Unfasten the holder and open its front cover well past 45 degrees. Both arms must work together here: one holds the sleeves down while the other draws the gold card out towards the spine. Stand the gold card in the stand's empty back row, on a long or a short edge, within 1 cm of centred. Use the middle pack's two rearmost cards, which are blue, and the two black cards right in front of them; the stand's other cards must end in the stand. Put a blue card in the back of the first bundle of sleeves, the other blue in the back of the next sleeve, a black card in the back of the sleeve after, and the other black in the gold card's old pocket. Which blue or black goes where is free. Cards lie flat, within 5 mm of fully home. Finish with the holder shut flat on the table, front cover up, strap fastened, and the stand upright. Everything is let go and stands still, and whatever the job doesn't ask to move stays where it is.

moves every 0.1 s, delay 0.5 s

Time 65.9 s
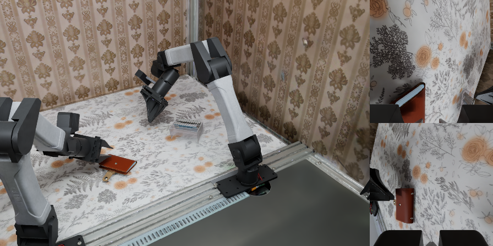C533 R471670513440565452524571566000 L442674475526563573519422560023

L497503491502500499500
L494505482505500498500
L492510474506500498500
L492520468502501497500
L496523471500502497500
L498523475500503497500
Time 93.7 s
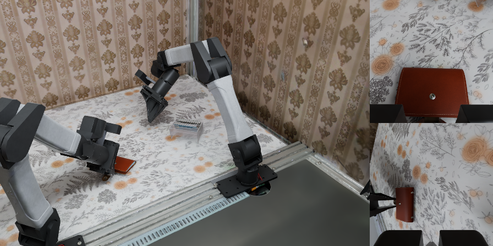C533 R471670513440565452524571566000 L443686462522572566595501468019

hold
hold
hold
hold
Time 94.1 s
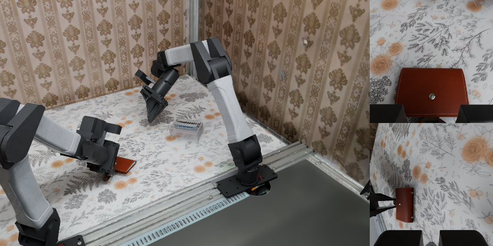C533 R471670513440565452524571566000 L443686462523572566594500467019

R498499485505502502500 L500500500500500500515
R497499471511503504500 L500500500500500500515
R501493469507503501500 L499499501501499501509
R499486464508504500500 L499494503500495496494
R497491466512506502500 L498489502499491492500
R502495471508506499500 L499489502500492492500
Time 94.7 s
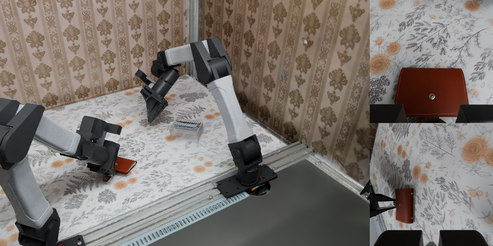C533 R470670513439565454523570567000 L443686461524572565594499466022

R502495466508506498500 L499486504500490489500
R499498466511507500500 L500486503499489487500
R503499472508506498500 L500489503499490490500
R502498469509507499500 L501489503499490489500
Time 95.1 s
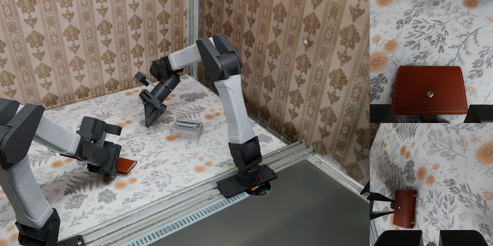C533 R469670504434566463520562576000 L444687460525573564594497467029

R499499469512508501500 L500489503498488487500
R503501475509508499500 L499490503499490489500
R500501474510508499500 L498491504498489487495
R497503476513509501500 L498493503497487485495
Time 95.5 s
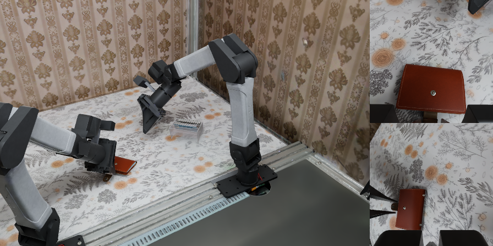C533 R468669493431567473519553582000 L443684460526571565596488475028

R495507473514509501500 L496494503497485482500
R492508475512509501500 L497494503497484481500
R489512484512511500500 L498494504497483480500
R488515487512511500500 L499494504497483479500
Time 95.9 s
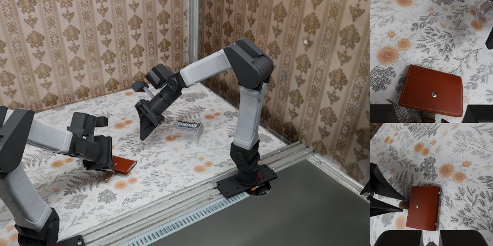C533 R466667482428567482520544588000 L443681460527569567596477484028

R486515489512511501500 L498493504497483479500
R486518490512511500500 L497493504496483479500
R487523490512511498500 L497493505496483479500
R488526490512510498500 L498493506497483479500
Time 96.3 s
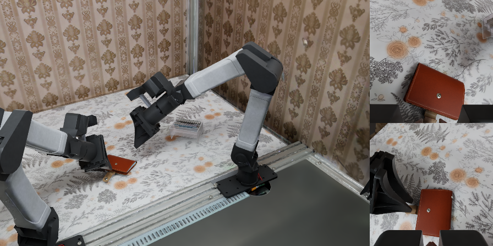C533 R462668472424565494520532593000 L442680460529567568593462498023

R487524491513510499500 L498494505497483479500
R487523491513510499500 L497494504496483479500
R487522491514510499500 L496494504496483479500
R485519491514509501500 L496493505496483479500
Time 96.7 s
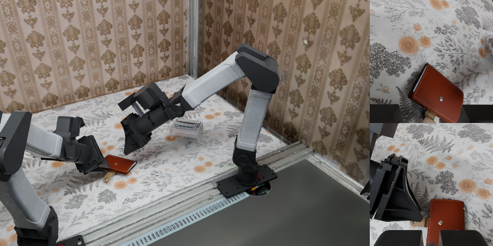C533 R455670465420560505522521595000 L440679460530564570582445515023

R486513499510508501500 L496495505496483479500
R488508505506507501500 L497496505496483479500
R488504509503506502500 L497501504496484479500
R487503507502504503500 L498506504495484480500
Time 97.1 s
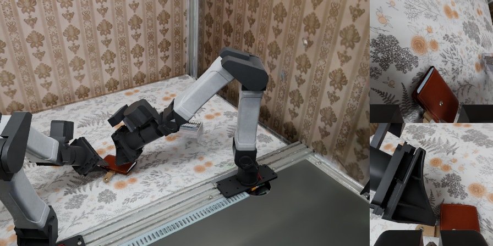C533 R449676458420558516526510596000 L439679461531561573567431529023

R488505505501503502500 L498513502493484480500
R489507505 L498516501492484480500
R491507503 L497512501493487485500
R493506503 L497508501495491491500
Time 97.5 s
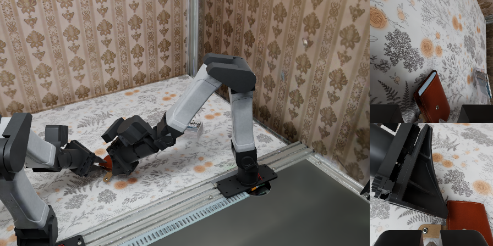C533 R446682456421557524530500595000 L438677462530556577547421539023

R494506503 L496502504498494495500
R496507503 L496502505499496498500
R498510503 L496503504498497499500
R500513503 L496503504499497499500
